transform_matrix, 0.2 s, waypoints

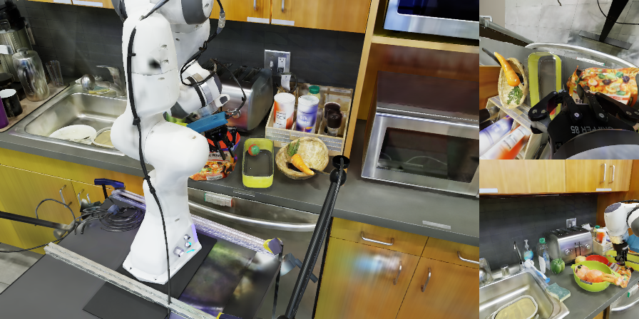R 371 6 79, 2 -42 -91, -33 86 -40, 25. Camera -635 -503 897, 73 34 -60, 42 -91 0
matrix: -0.945 -0.327 0.018 0.371 -0.305 0.857 -0.416 0.006 0.120 -0.399 -0.909 0.079; gripper: 0.025

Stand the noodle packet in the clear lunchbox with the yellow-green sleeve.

matrix: -0.946 -0.322 0.034 0.378 -0.306 0.855 -0.419 0.003 0.105 -0.407 -0.907 0.079
